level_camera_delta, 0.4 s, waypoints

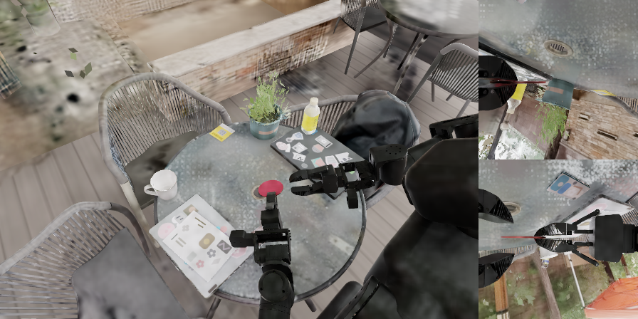R 182 828 570, -97 24 -2, -24 -94 25, 42. L 110 837 532, 9 24 97, -23 -94 26, 3. Camera 943, 0 77 64, 100 0 0

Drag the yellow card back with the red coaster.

R494500500500500500493 L500498502500500500497
